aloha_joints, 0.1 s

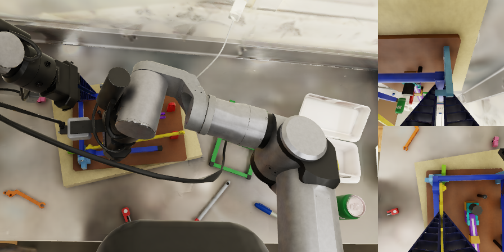R joints -88 -26 64 -88 -85 76 -109, 344 108 134, -5 37 -93, 99 14 0, 6. L joints -59 50 -38 -61 98 76 -20, 486 165 90, 7 -52 -85, 99 14 0, 12. Camera 142 10 878, 32 -13 -94, 1 -99 14
[-1.022, 0.872, -0.662, -1.057, 1.707, 1.319, -0.348, 0.11, -1.533, -0.454, 1.121, -1.527, -1.482, 1.327, -1.902, 0.05]

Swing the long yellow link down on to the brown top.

[-1.022, 0.872, -0.662, -1.057, 1.707, 1.319, -0.348, 0.00, -1.407, -0.547, 1.081, -1.615, -1.485, 1.213, -1.974, 0.00]
